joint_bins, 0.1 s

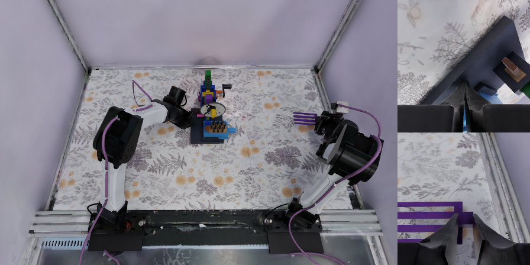R joints -34 103 32 58 -26 -7, 396 -484 80, 97 -11 -21, -11 -99 2, 19. L joints -26 118 76 -18 6 -81, 411 49 28, 41 -30 -86, 69 -52 51, 0. Camera -192 20 958, 51 0 -86, -1 -100 0

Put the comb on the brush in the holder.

137 123 127 123 136 130 23 128 128 128 128 128 128 1
